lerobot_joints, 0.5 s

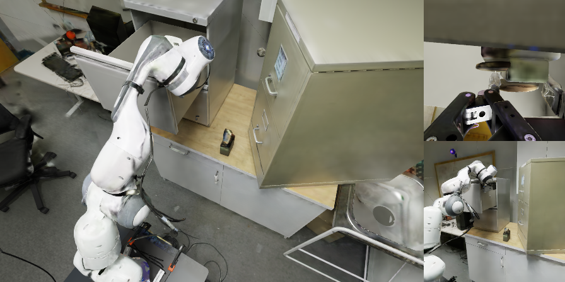R joints 5 18 -8 -54 56 79 -84, 607 212 527, 2 79 -62, -99 -5 -10, 49. Camera 108 -355 1104, 50 28 -82, 50 -87 0
{"j1.pos": 5.3, "j2.pos": 18.3, "j3.pos": -8.4, "j4.pos": -54.1, "j5.pos": 55.5, "j6.pos": 78.6, "j7.pos": -83.7, "grip.pos": 59}

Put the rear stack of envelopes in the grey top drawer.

{"j1.pos": 5.1, "j2.pos": 18.9, "j3.pos": -8.8, "j4.pos": -53.3, "j5.pos": 54.0, "j6.pos": 78.3, "j7.pos": -81.5, "grip.pos": 11}
